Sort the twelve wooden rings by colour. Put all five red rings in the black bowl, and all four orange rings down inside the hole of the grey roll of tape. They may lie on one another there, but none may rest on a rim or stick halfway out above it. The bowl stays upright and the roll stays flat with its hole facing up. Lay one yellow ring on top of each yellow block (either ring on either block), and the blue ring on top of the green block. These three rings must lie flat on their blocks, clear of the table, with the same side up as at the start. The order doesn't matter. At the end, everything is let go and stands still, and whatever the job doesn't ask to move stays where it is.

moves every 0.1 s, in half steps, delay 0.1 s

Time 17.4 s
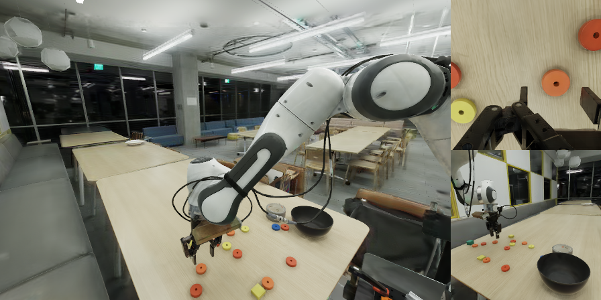C515 R480631375499600499414499449061e574498345

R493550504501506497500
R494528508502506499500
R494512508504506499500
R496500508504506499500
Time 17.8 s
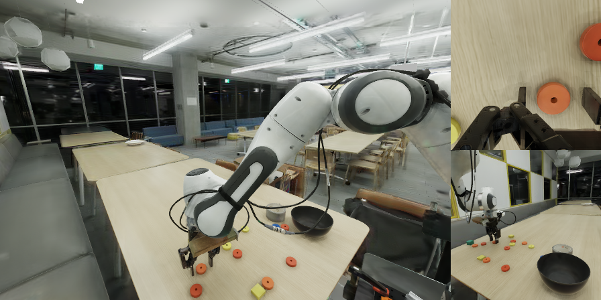C515 R479637375501600498414500449061e571502346

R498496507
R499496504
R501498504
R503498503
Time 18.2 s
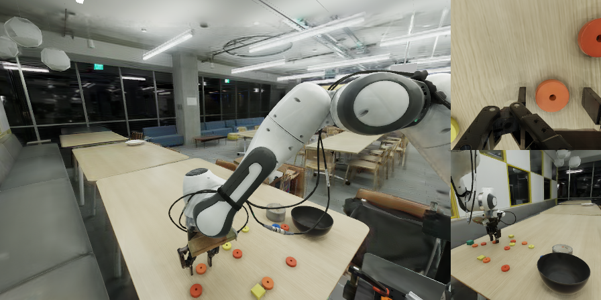C515 R479637375500600499413499450061e570503346

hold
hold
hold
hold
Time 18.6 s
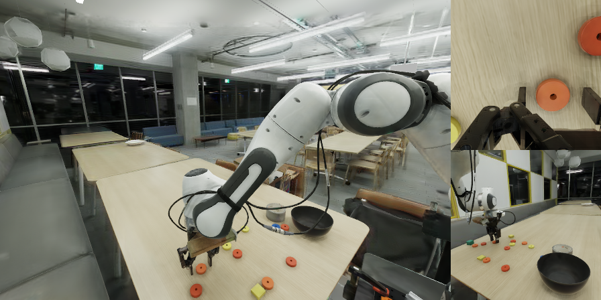C515 R479637375501600500413500452061e570503345

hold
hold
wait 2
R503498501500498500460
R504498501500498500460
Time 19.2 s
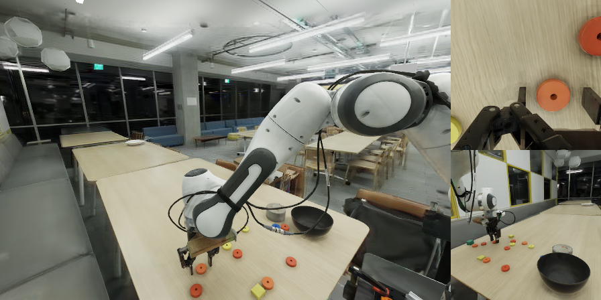C515 R479637376501600500412501452058e570503345

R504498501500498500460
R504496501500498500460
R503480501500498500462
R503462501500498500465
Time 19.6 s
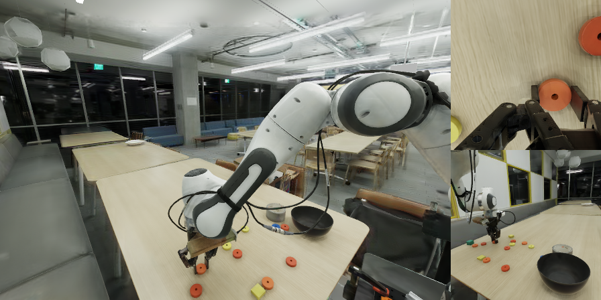C515 R479637376501600500413501451036e571502345

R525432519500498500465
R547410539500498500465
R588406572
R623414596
